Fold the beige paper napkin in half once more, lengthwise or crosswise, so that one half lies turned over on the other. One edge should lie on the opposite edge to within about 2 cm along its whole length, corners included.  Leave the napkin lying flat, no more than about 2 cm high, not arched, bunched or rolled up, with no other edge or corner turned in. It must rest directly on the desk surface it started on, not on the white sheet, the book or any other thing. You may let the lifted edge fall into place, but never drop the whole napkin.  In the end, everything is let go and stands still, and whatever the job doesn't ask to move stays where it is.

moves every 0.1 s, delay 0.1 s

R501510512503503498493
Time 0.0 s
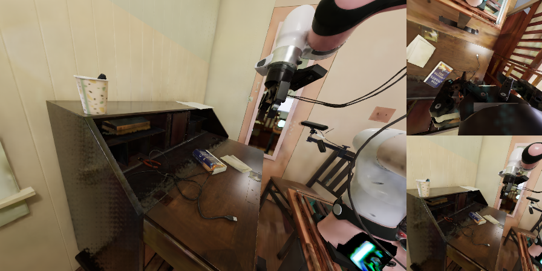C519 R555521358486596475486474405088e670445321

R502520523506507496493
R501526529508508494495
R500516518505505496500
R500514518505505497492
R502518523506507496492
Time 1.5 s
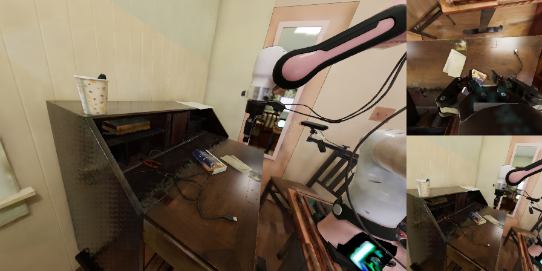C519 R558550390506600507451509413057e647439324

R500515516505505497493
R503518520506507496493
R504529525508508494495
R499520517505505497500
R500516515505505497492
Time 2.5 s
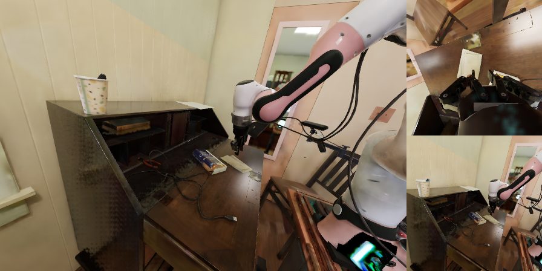C519 R561573408524594523437533430041e623441339

R504531518507507494495
R500523513505505496500
R501514510503503498500
R503512507
R503517506501501499500
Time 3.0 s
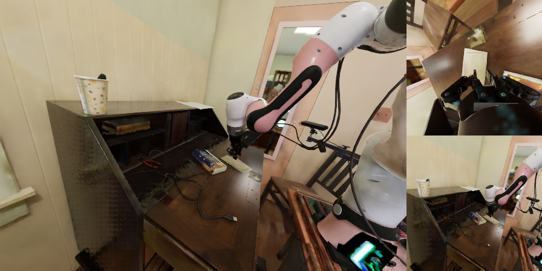C519 R563584414533590528433543439034e613444346

R501514506502501500500
R501509505
R501507503501501500500
R501508503
R499507504
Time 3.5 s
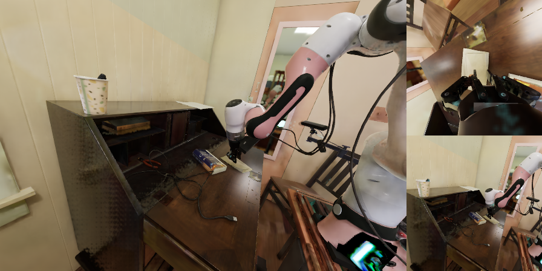C519 R565590416534590528432544441034e610447349

R500506504501501500500
R501507503
R500505502
R499502502
R499499502
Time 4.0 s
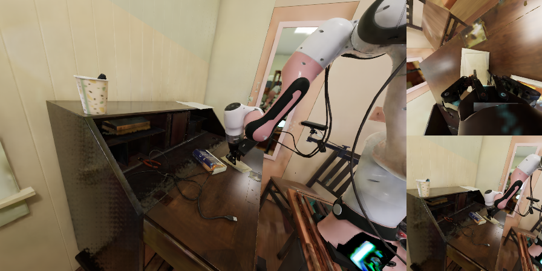C519 R565593417534589529432545442034e608448351

hold
hold
hold
R500502497
R500503495
R501504495
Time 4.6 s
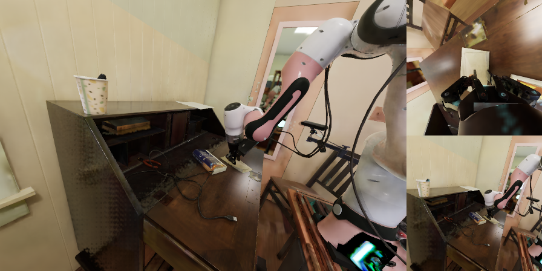C519 R565593417534589529432545442034e607448351

R501505497
R501507498
R501507499
R501505500
R501504501
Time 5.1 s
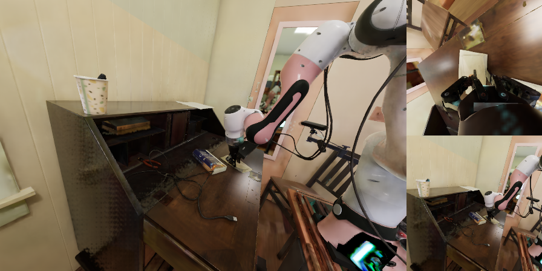C519 R565596416534589529432545442034e606449352

R500504500
R500505500
R500504501
R500504502
R500504502
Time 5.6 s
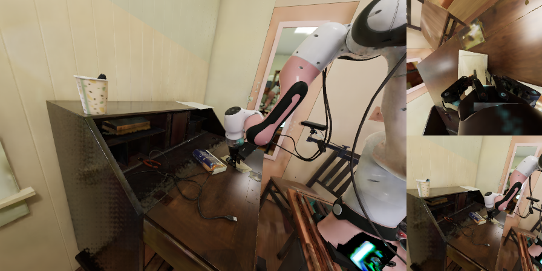C519 R566598416534589529432545442034e606449353

R500504501
R500504501
R500505501
R500505501
R500504501
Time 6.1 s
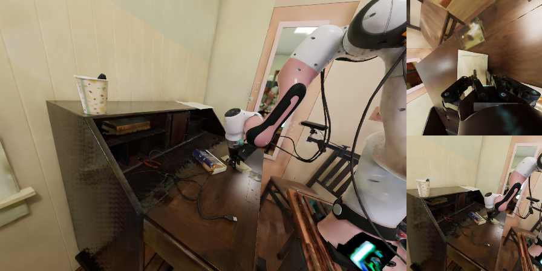C519 R566599416534589529432545442034e605450353

R500500500
hold
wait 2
R500501500500500500482
R501502501500500500482
R502504501500500500475
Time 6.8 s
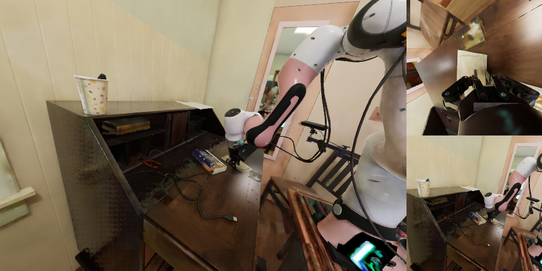C519 R566599416534589529432545442026e605450353

R502505501500500500485
R501503501500500500487
R500501501500500500492
R500501501500500500492
R499501501500500500492
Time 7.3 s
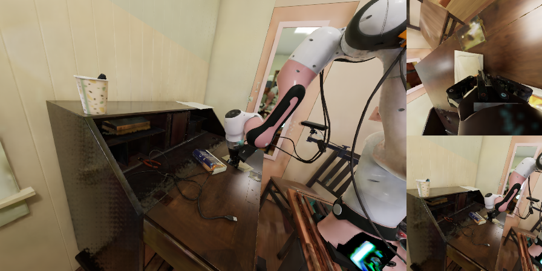C519 R567600417534589529432545442008e604450354

hold
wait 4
R502489501
R503478502
R508471504
R512474504
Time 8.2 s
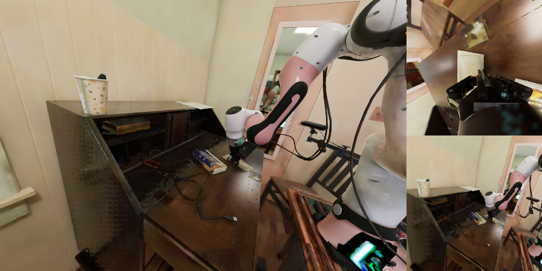C519 R567597418534589529432545442008e606449353

R516482507
R518483510
R511490505
R504496499
R499501496
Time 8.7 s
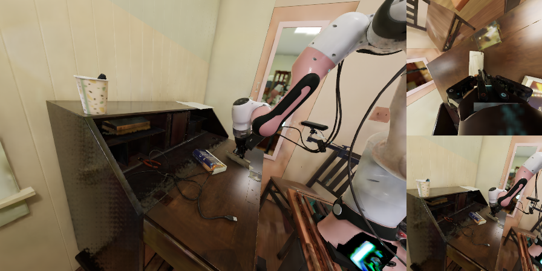C519 R574587423534589529432545442008e614445349

hold
hold
hold
hold
hold
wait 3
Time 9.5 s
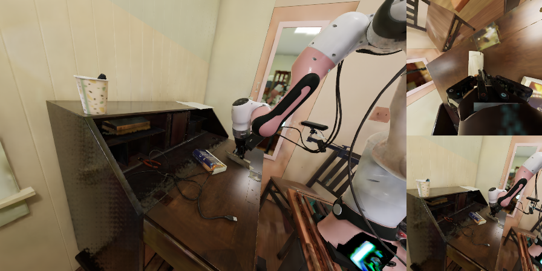C519 R573587422534589529432545442008e614445349

hold
hold
R503499502495500507492
R505499503490500514492
R509498507488500518492
R508500504488499516492
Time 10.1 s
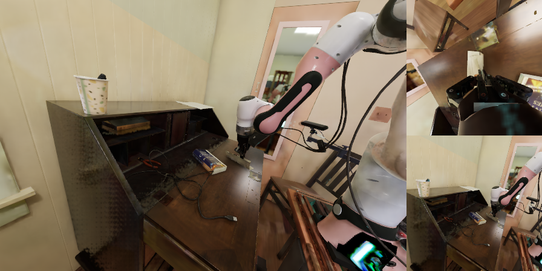C519 R575587423523595520427530439008e618444348

R504501502488499516492
R505501504488500517492
R507501506488500517492
R506502505488500517492
R505503506488500517492
